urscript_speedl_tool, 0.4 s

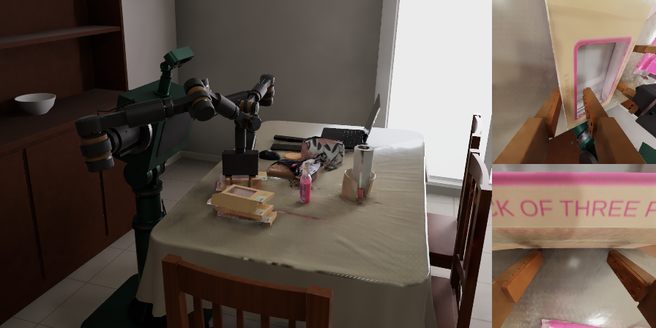R -22 797 1916, 0 100 1, 100 0 1, 61. L -15 771 2032, -20 85 -49, 0 -50 -87, 19. Camera 819, 0 34 94, 100 0 0

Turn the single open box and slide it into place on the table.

speedl(in_tool([0.001, 0.001, 0.000, 0.00, 0.00, 0.00]), a=5) # right
rq_move(42) # right
speedl(in_tool([0.002, 0.024, 0.011, 0.01, 0.00, 0.00]), a=5) # left
rq_move(187) # left
